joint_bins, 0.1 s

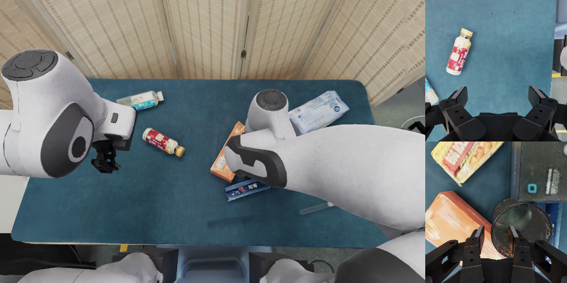R joints 15 2 2 -150 -1 151 45, 418 -131 96, -1 0 -100, -96 -29 1, 34. L joints -1 -41 0 -153 1 112 46, 329 246 304, 0 2 -100, -100 4 0, 85. Camera 124 -16 867, 39 3 -92, 4 -100 -2

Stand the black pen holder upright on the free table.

128 128 128 128 128 128 128 101 128 128 128 128 128 128 128 255
